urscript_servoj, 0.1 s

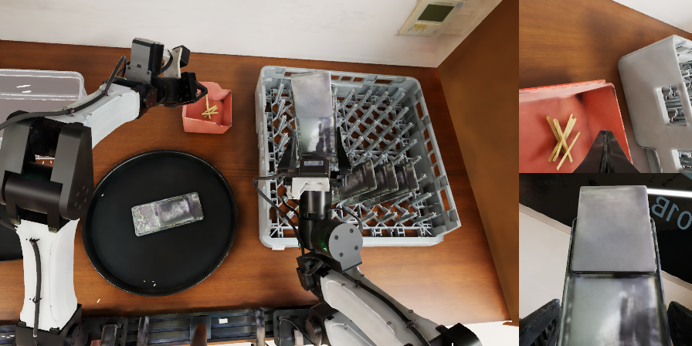R joints 20 66 10 78 18 -34, 316 -188 308, 93 2 38, -15 -90 41, 73. L joints -13 133 98 -7 33 -27, 557 18 97, 47 -68 -56, -23 -71 67, 1. Camera 48 -12 760, 39 -15 -91, -3 -99 15
servoj([0.3461, 1.1522, 0.1832, 1.3673, 0.3094, -0.6010]) # right
rq_move(57) # right
servoj([-0.2257, 2.3281, 1.7123, -0.1235, 0.5705, -0.4663]) # left
rq_move(252) # left

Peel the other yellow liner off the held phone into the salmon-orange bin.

servoj([0.3467, 1.1678, 0.1797, 1.3814, 0.3185, -0.6037]) # right
rq_move(108) # right
servoj([-0.2270, 2.3279, 1.7149, -0.1133, 0.5754, -0.4665]) # left
rq_move(255) # left
